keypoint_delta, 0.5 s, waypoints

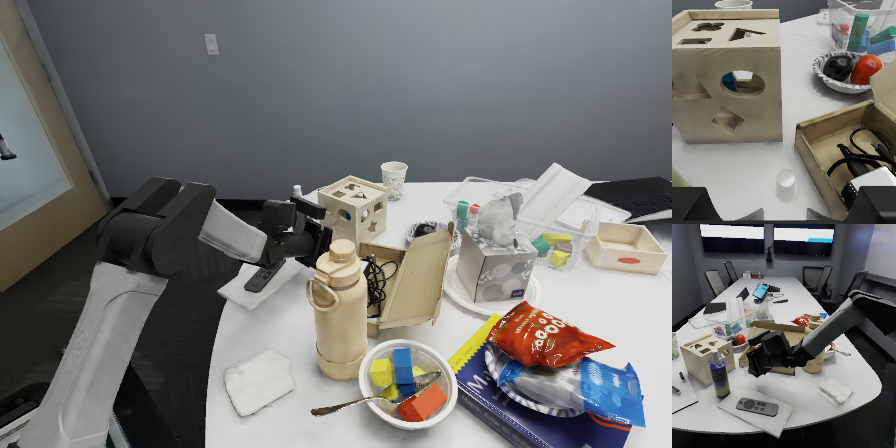R -43 523 696, 64 41 65, 72 -1 -70, 37. Camera 569, -2 52 85, 100 4 0

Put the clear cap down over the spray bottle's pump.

R512514514505497496498497502
